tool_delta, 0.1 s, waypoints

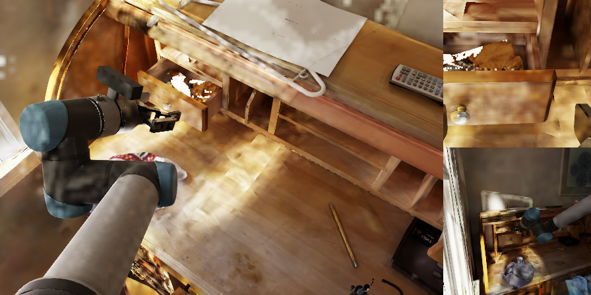R -130 619 548, 52 56 64, 79 -3 -61, 85. Camera 911, 0 82 58, 100 0 0

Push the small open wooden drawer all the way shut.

R483453486507508499500
